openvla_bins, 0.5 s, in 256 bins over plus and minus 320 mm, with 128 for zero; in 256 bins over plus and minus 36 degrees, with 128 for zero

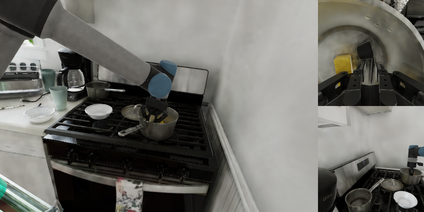R -41 84 819, -28 85 45, -95 -30 -2, 20. Camera 498, 11 -90 -42

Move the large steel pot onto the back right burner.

129 118 123 128 128 128 60
